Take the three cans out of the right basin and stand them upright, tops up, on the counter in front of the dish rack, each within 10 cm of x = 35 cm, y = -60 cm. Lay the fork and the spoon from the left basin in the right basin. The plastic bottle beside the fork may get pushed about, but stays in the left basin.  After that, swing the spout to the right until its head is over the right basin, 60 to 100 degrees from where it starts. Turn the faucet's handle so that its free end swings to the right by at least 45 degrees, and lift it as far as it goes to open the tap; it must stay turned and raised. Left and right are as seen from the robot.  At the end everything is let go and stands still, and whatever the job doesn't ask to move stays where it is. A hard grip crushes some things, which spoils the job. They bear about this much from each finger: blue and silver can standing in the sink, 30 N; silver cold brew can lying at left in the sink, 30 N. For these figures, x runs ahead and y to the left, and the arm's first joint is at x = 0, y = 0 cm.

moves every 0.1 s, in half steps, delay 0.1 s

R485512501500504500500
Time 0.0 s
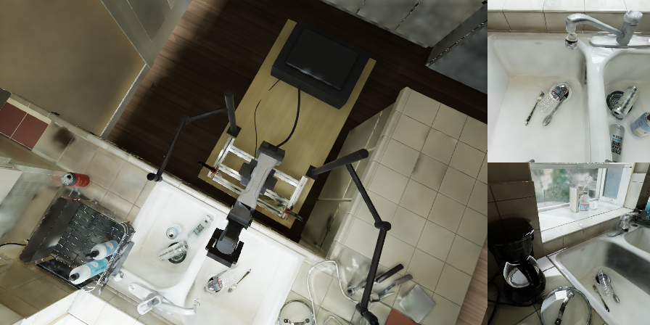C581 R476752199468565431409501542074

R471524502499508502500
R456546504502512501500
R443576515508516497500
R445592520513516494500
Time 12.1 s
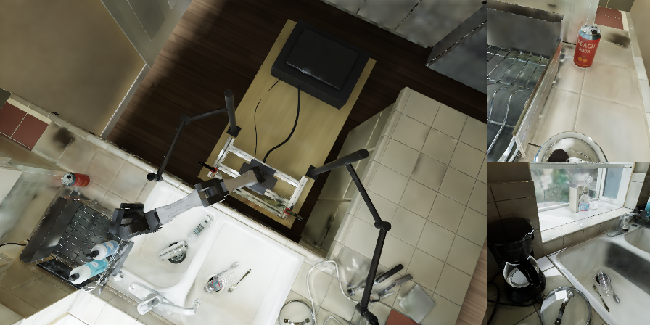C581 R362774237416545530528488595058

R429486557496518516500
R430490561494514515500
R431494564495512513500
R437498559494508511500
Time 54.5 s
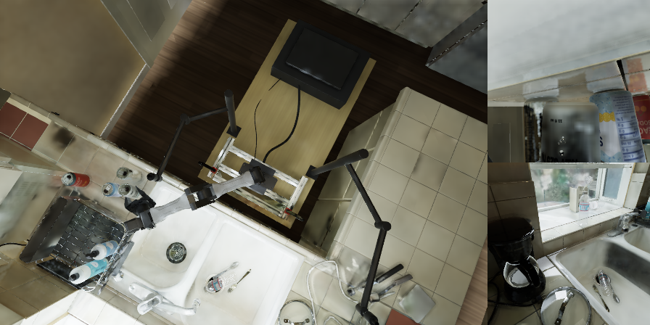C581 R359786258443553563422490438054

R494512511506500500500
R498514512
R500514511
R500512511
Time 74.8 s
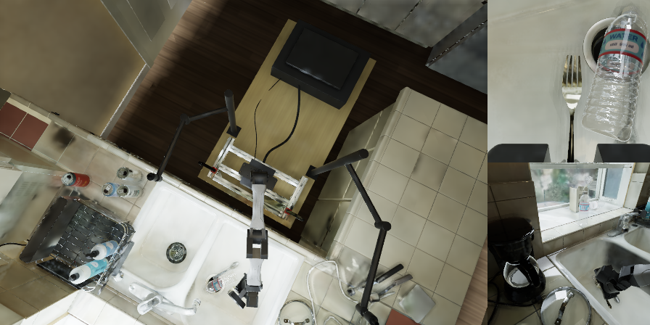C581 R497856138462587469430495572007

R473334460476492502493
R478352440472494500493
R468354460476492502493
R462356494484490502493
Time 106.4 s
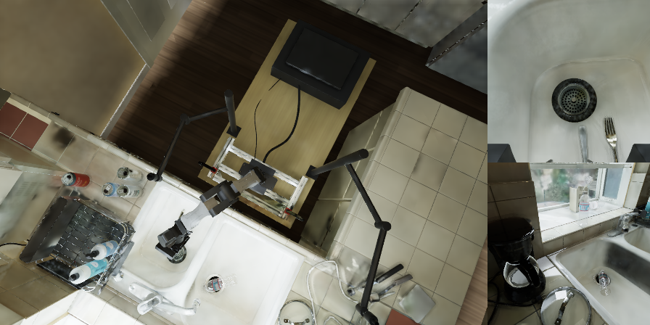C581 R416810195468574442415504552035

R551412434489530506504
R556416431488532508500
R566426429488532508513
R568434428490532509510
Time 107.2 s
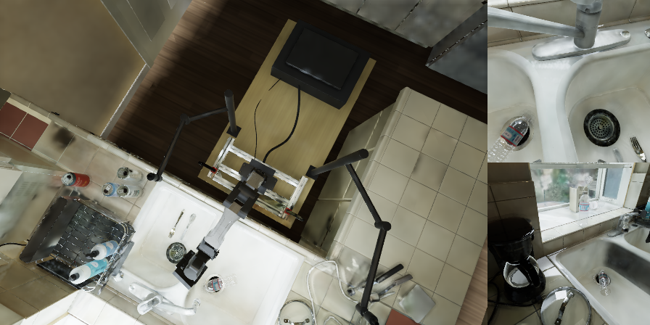C581 R438787170446563444427499569059

R542440445485526511509
R544434442484524513505
R547426432481526516505
R549424427480530518506
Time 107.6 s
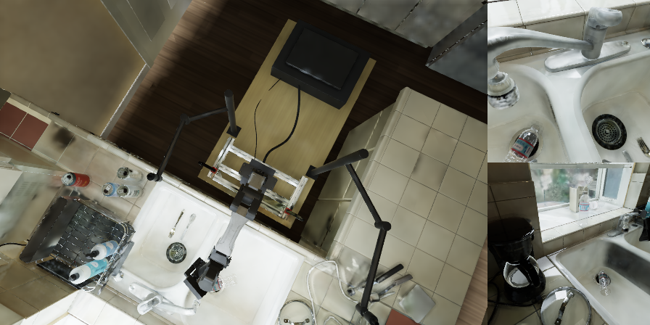C581 R447779162437556446433497574070

R539416414477536521500
R527422407476540523500
R493456416481538521500
R469488430487534517500
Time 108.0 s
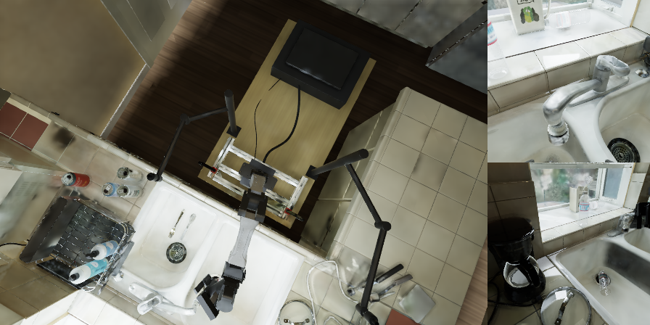C581 R455760146424538448444501583075

R449524448496524509500
R441540463501516503500
R452542475503510499500
R455540478503506499500
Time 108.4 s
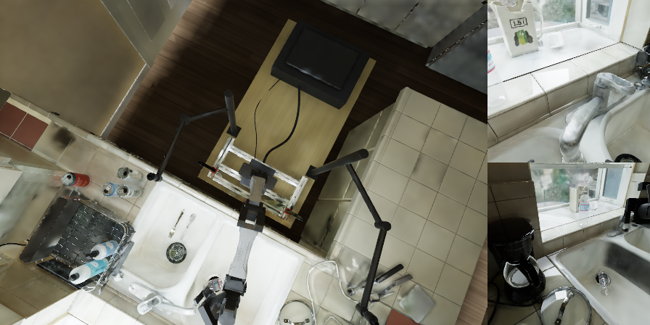C581 R449761139418533453451502587075

R462538477
R465540474
R469542473
R474542477505498498500
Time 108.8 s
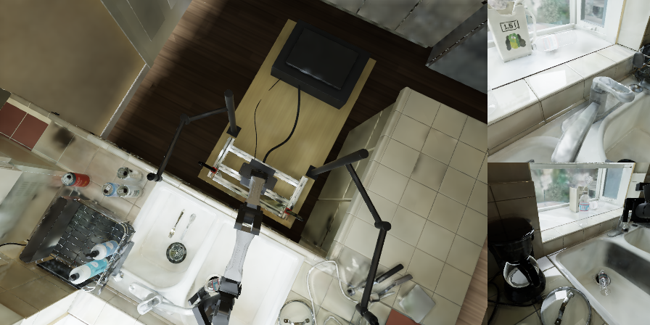C581 R444761138416532455453502589075

R479542477506498496500
R481540478506498496500
R479542477504498495500
R478546479506498496500
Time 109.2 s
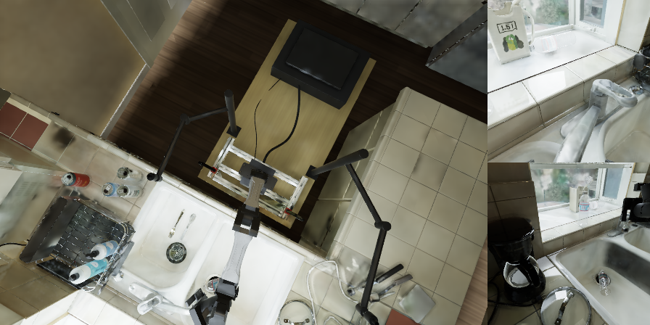C581 R442761136416531455454502589075

R480548480506496496500
R487546484506496496500
R491544484506496496500
R493542485506496496500
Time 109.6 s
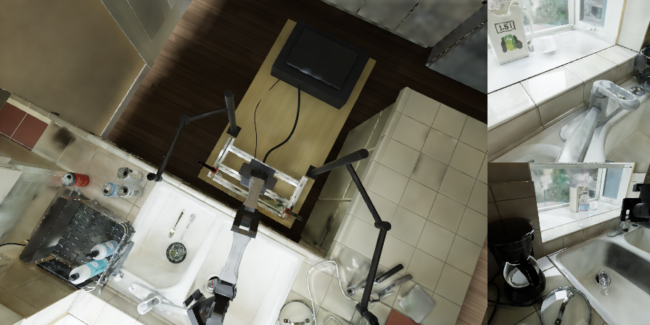C581 R440762136416532455454502589075

R493542485506498496500
R493540485506498496500
R495538490506498496500
R497528497
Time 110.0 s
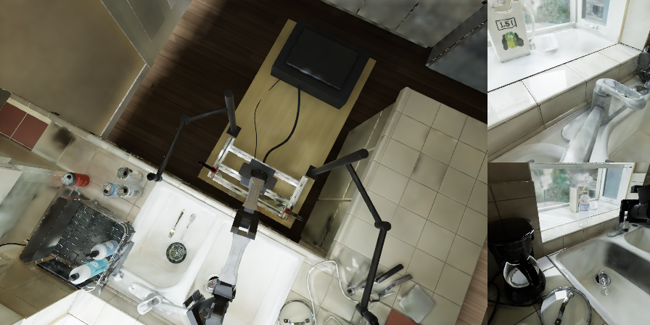C581 R440765134417533455453502588075

R499508497
hold
R500494500
hold
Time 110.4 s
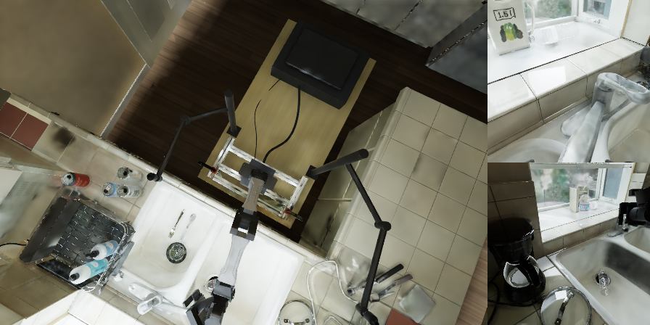C581 R439768134417534455452501588075

hold
hold
R498500510499498502500
R499500519499496502500
R492494548499488502500
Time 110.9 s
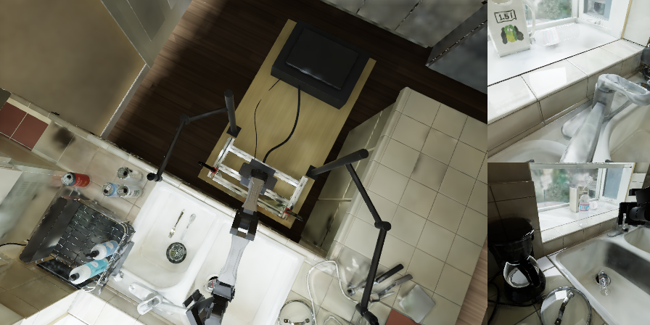C581 R439769134418533454452502588075

R487474579501482503500
R488444570496484505500
R482424570491482507500
R473426577490482509500
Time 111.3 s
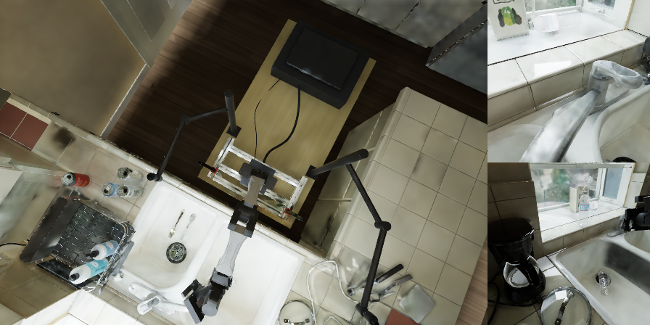C581 R437772142422535448444501583075

R468442590495482507500
R455450594497482507500
R450456592497482507500
R448462591497482507500
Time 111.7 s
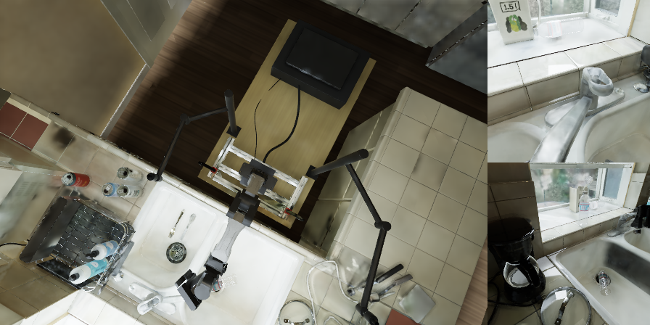C581 R432770154429536439435502576075

R443472587499482508500
R441480587501480509500
R449488577502480507500
R452494570504474506500
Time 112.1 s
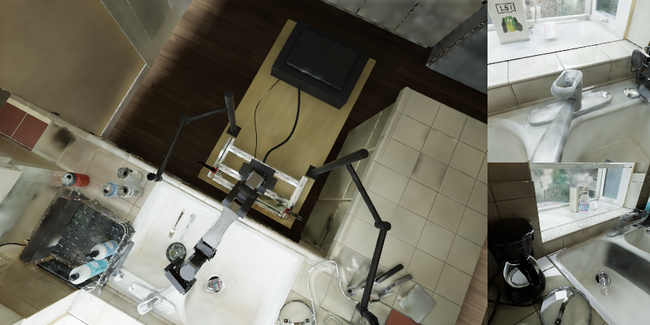C581 R420769166434535433429502571075

R453498561504470506500
R463498552502472505500
R456498548502470505500
R451498539502468505500
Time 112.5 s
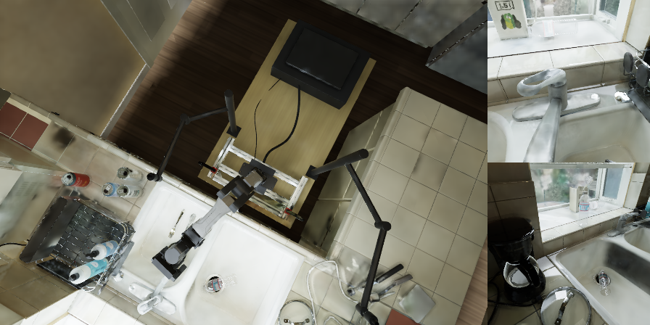C581 R411769175443535426421502562075

R453496529502470505500
R439492526502472507500
R433486524502470507500
R437484519501474509500
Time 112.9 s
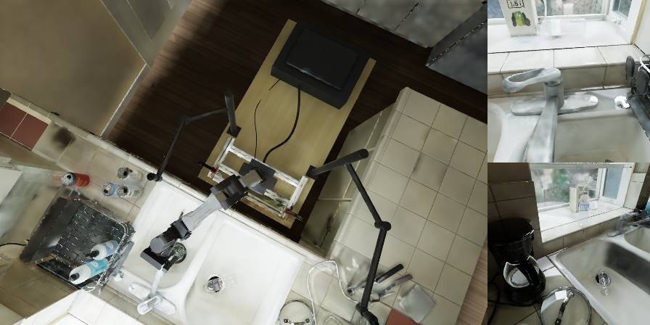C581 R402769180455536418413503549075

R434484516500476511500
R439484509500478511500
R443484504498480510500
R449484504498482512500
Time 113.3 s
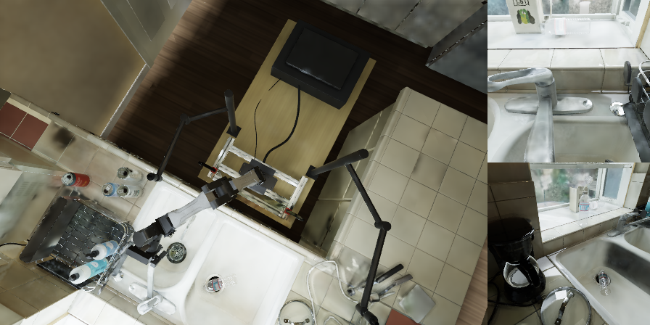C581 R391769182464536414408503540075

R467486502498488510500
R472486500498490510500
R475486499499492508500
R470486501499494508500
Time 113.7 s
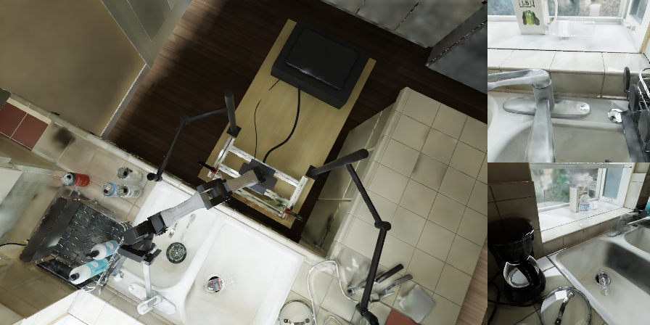C581 R387769182469535412406503534075

R469488503501496509500
R471488502501496509500
R476488502499498508500
R476488502499498508500
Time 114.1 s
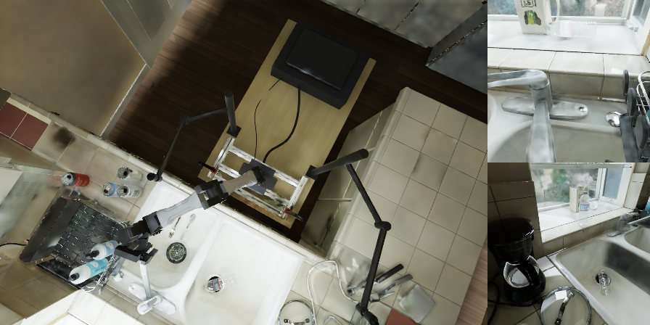C581 R384769182472535411405502531075

R476490502500496506500
R478488500499498508500
R485488501499500508500
R491490501499500508500
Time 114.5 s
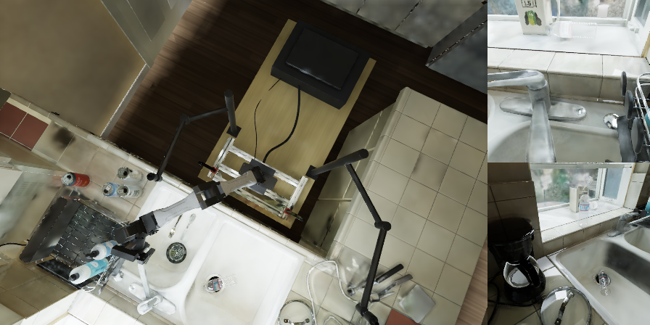C581 R382769182473535410404502529075

R489490500499500508500
R491490501500500506500
R491490501500500506500
R491490501500502506500
R494490500
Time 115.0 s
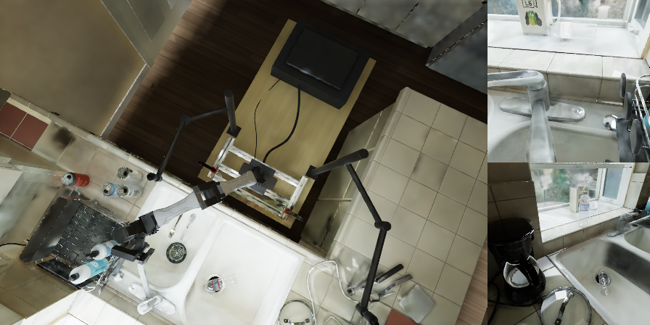C581 R381769182473534410404501529075

R496492500
R496492500
R496492500
R497494501
R497494501
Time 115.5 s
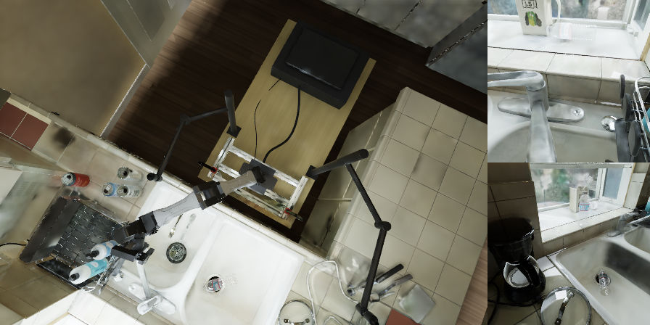C581 R381768182473534410404500529075

R499494502
R500494500
R502496501
R502496501
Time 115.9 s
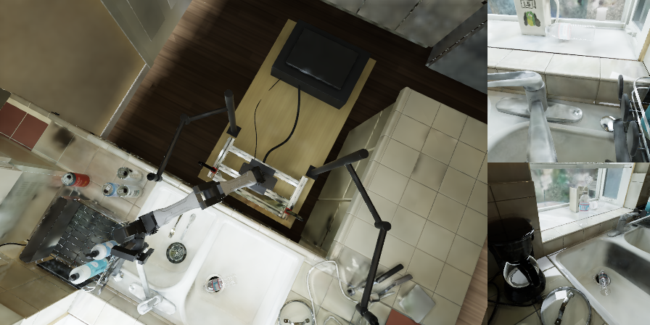C581 R380768182472534410404499530075

R502496501
R502496501
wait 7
R506484511
R513472522
R522448538
R529424552
R537416548502498505500
R544418536504496512500
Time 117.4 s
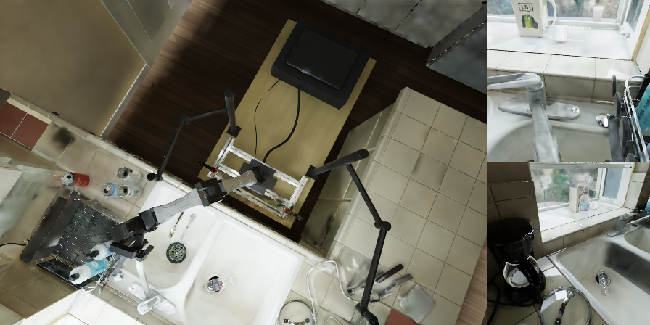C581 R382760189469534411405499533075

R546450498513494522500
R543488465522494528500
R533528446532498529500
R532550433538500529500
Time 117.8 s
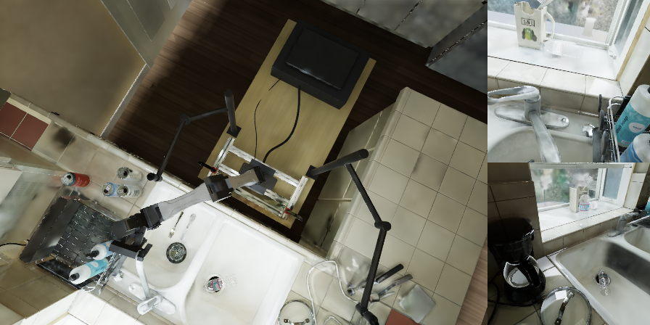C581 R385748188463533413407481532075

R525550439540502535500
R518542453540506536500
R511540466541508539500
R510532469539508543500
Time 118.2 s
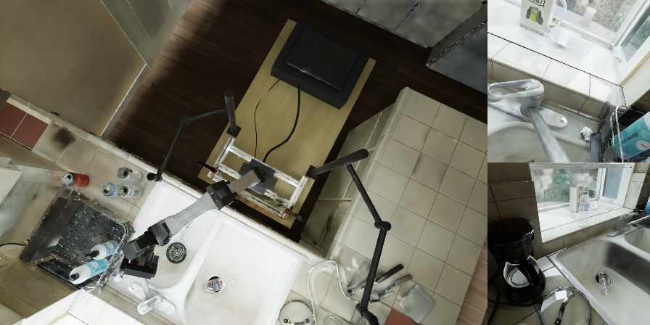C581 R389752177456540420413460528075

R511528470539508545500
R517530472539506543500
R521530474539506543500
R524528477537506544500
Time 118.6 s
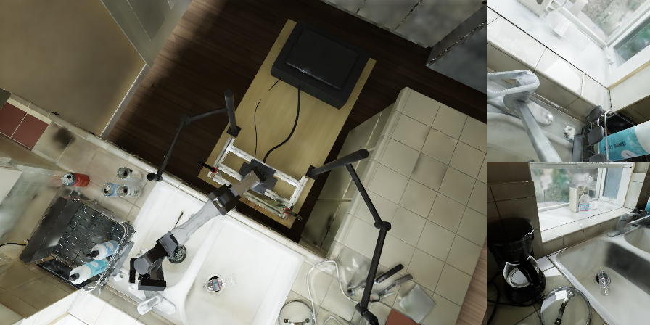C581 R390755171444540428426436522075

R528528478539508545500
R531532482540508541500
R531532480542508542500
R531534480542508542500
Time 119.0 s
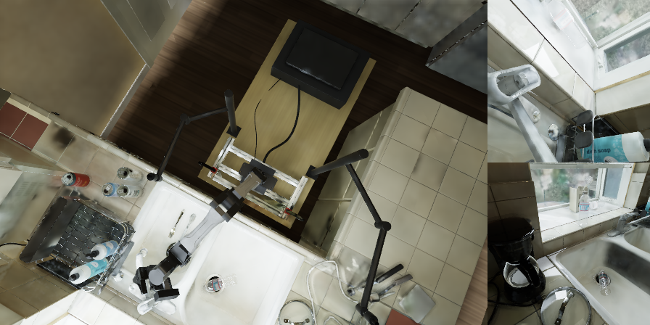C581 R393756166433536435442420515075

R529542481544508542500
R529554481545508539500
R529566479549508536500
R532580473549510534500
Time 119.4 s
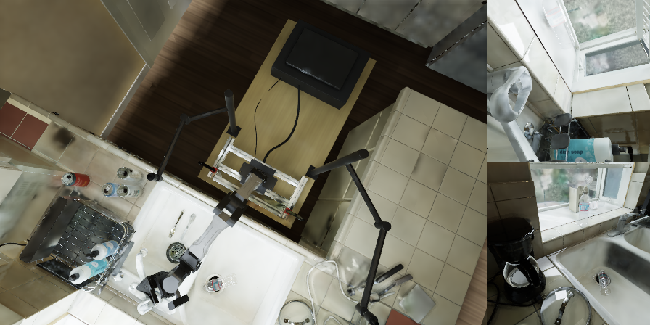C581 R397751161421522442469405507075

R535594464545508523500
R538604457543506512500
R529598468535502503500
R523576468526502499500
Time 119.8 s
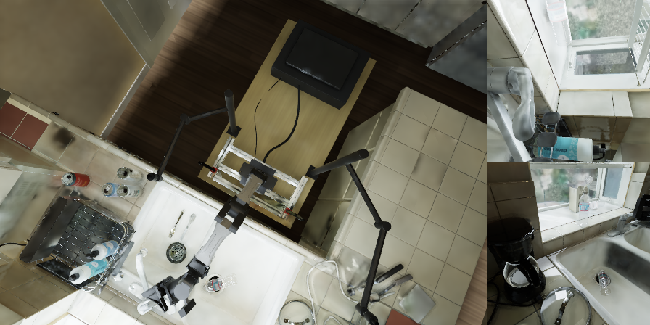C581 R402755156417518448480402496075

R521554467518500498500
R518546468513498499500
R522548464512496496500
R523554462513496494500
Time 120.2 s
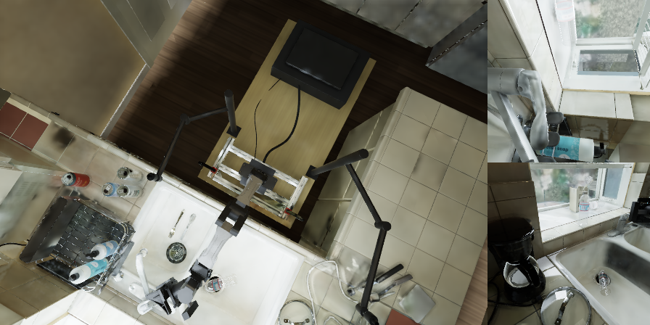C581 R404756154415519450482402493075

R521556461513496494500
R522558465513496494500
R521560467513496494500
R521558467513496494500
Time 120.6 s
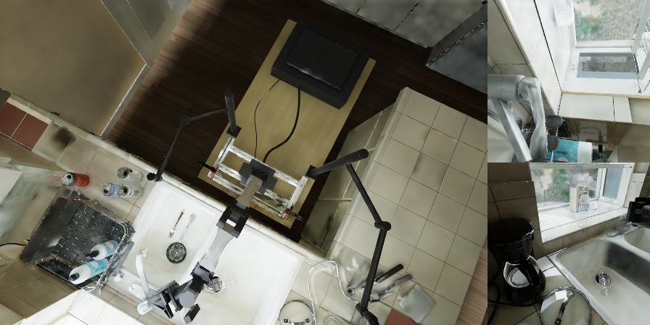C581 R406755151415519450482402493075

R520558465511496494500
R519558467511496494500
R517558472510496495500
R514560475511496494500
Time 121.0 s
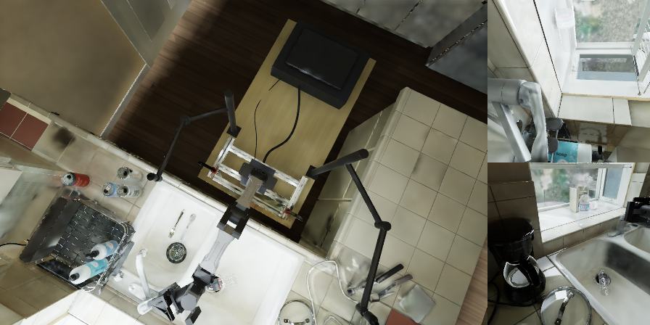C581 R407755149415519450483402492075

R512560479511496494500
R510558478511494494500
R512558479511494494500
R512558479511494494500
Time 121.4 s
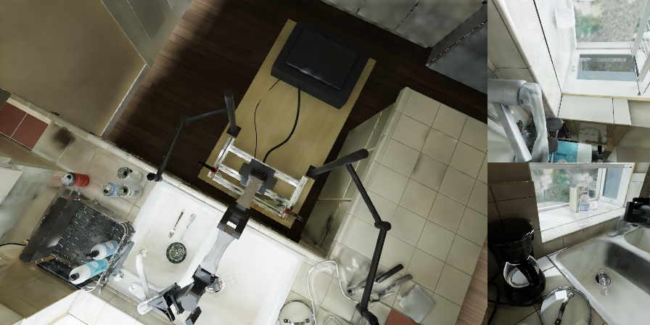C581 R407756149415519451482402492075

R512554481508494495500
R510536485506496496500
R505516491
hold
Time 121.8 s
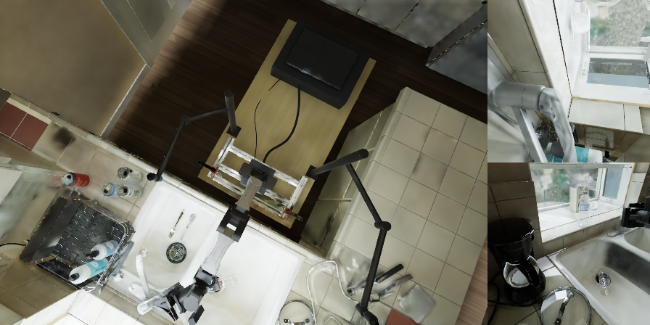C581 R408763147416524450480403487075

R498494499
R497496501
R497494501
R497494501
R497496501
R497496501
R497494501
R497496501
R499496502
R499496502
hold
R500498500500500500495
R500498500500500500495
R500498500500500500491
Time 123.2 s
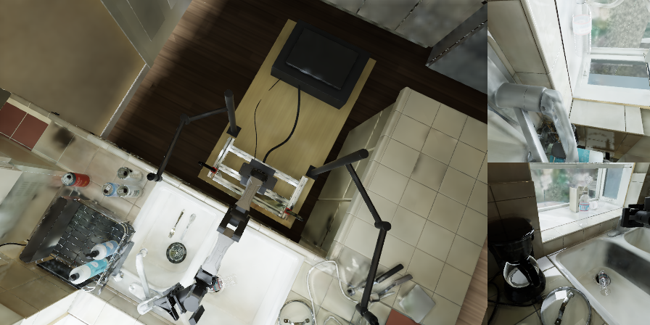C581 R409763147417524450480403487068

R500498500500500500491
R500498500500500500491
R500498500500500500491
R500498500500500500491
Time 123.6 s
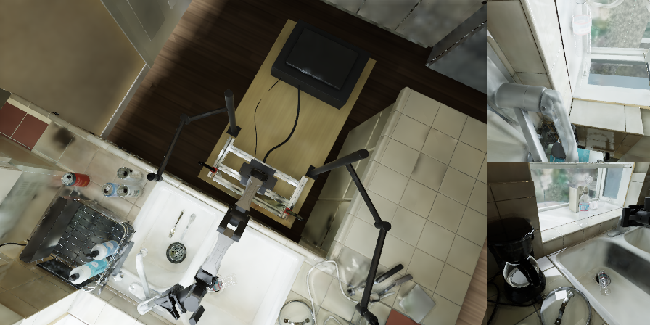C581 R408763147417524450480403487045

R500498500500500500491
R500498500500500500491
R500500500500500500491
R500500500500500500491
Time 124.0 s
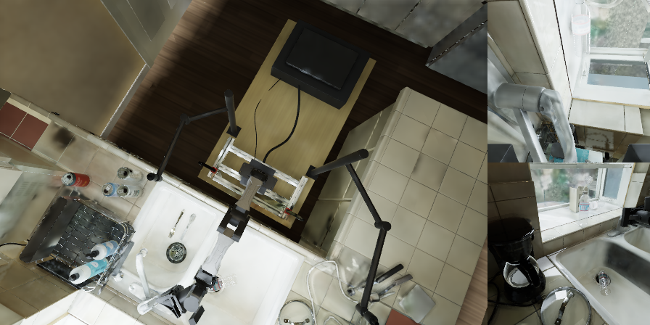C581 R408763146417523450480403487036

R499500502500500500491
R500500500500500500491
R502502501500500500491
R502500501500500500491
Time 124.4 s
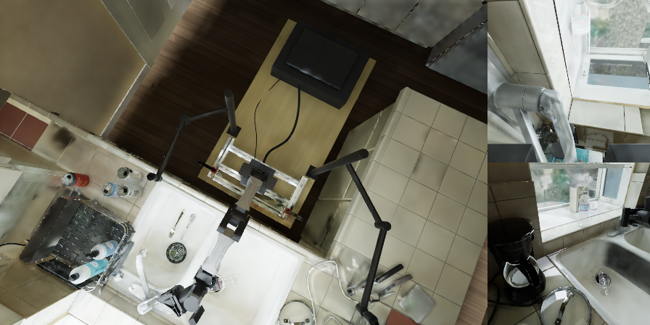C581 R408763146417523450480403488016

R499500502502500501494
R499500502502500501495
R500500500502500501494
R500500500502500501495
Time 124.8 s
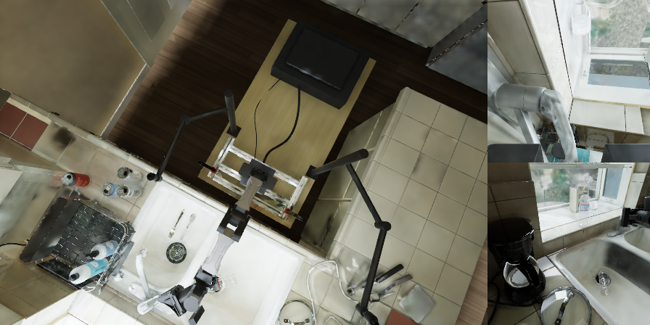C581 R408763146417524450480403488013

R500500500502500501495
R490496509504498500505
R478492517511494500500
R471486521515492499500
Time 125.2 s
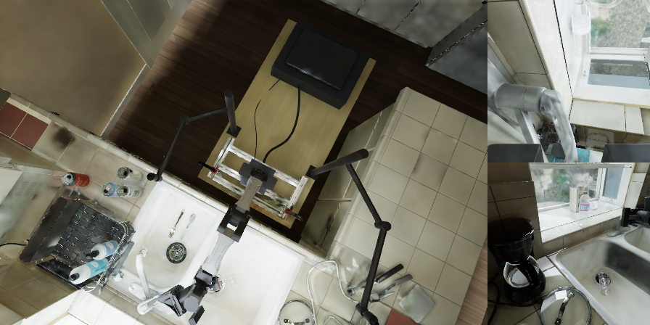C581 R408763146417524450480403488013

R458480531522490500500
R446476535525490503500
R436478538526492506500
R433480536529492509500
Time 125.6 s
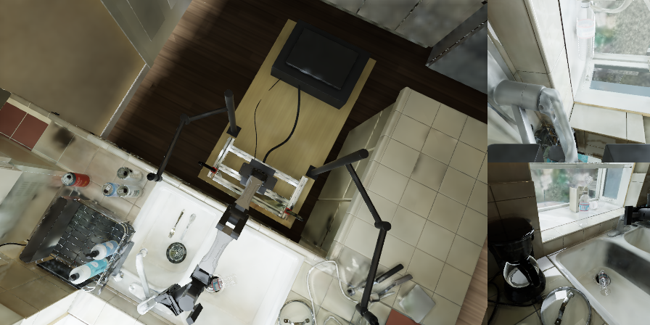C581 R405760147421529446479404480013

R431482536530494511500
R429482535531496514500
R427480534533500519500
R425480534534502524500
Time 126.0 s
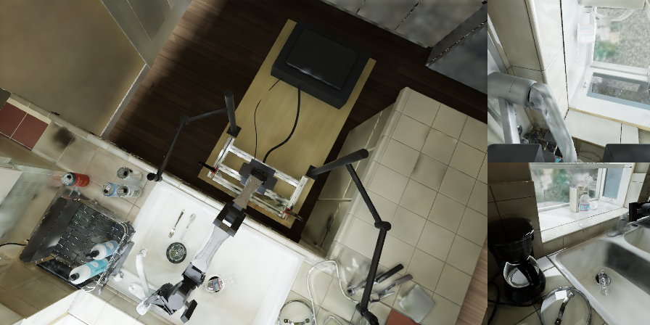C581 R399756148426533442483406470013

R424478531532502527500
R428474522525498529500
R443470510517494528500
R460466504513492527500
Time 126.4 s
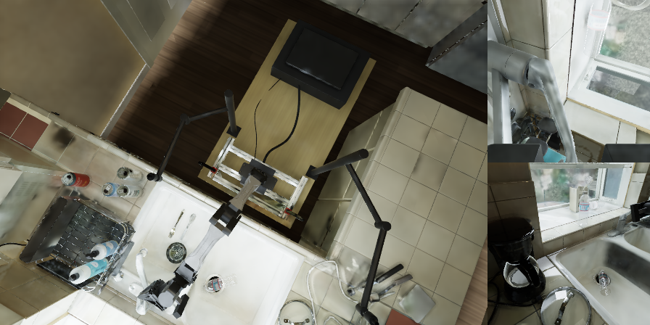C581 R391757151423534446488409460013

R468466501510494525500
R475464499509494523500
R475462499507494522500
R475458497504496523500
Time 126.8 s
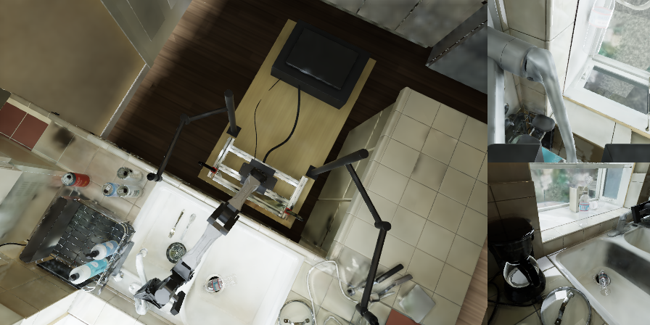C581 R387757152423532445493410457013

R473458498503496525500
R479458498504496523500
R485458499504496519500
R490458498504498517500
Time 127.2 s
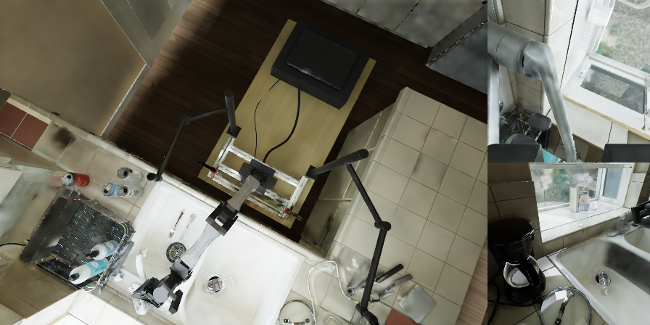C581 R385756152422530444497410456013

R490458498502498518500
R490458498502498518500
R493458497502498516500
R494460498503498514500
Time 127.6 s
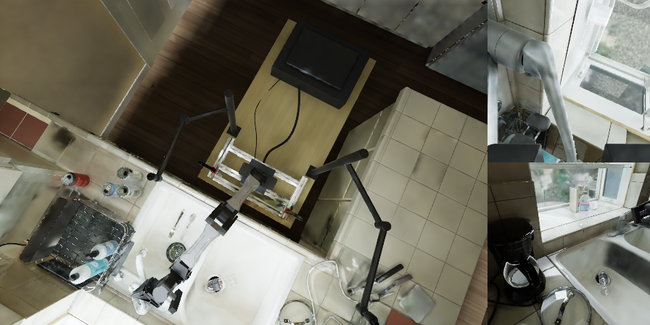C581 R384756152422529444499410455013

R496460499501498513500
R501460498500498511500
R501462498498498510500
R503462499497500507540
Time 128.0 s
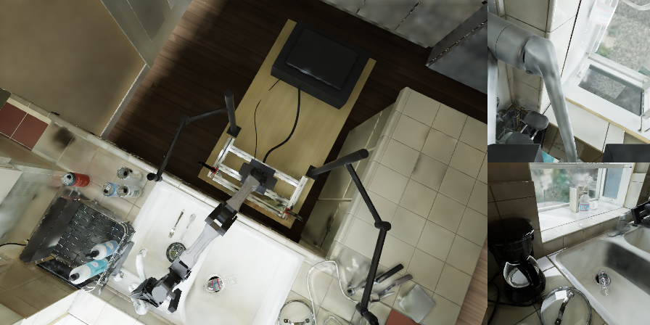C581 R383756152422528445501412453013

R503464499495500507540
R503474503493502502540
R501498509493504495527
R500514511495506490511
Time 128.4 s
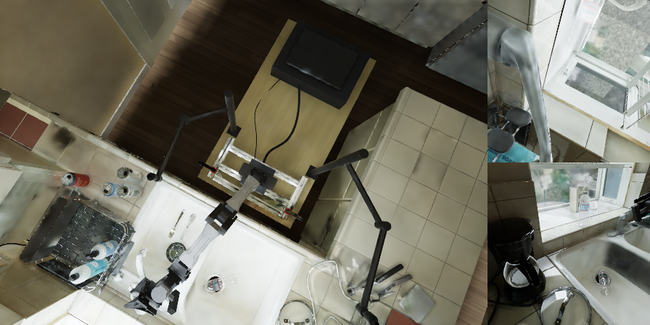C581 R383749150421522442510412454067

R503522510498504489500
R503528508499504487500
R502526505500502489500
R501528503499502491500
